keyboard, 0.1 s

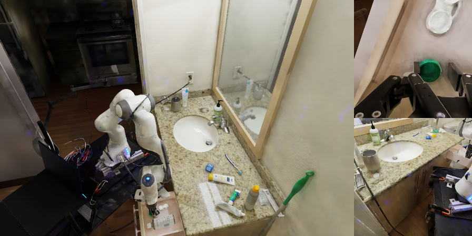R -154 1339 691, -1 100 0, 62 0 -79, 43. Camera 1211, 0 64 77, 100 0 0

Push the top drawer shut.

> x1
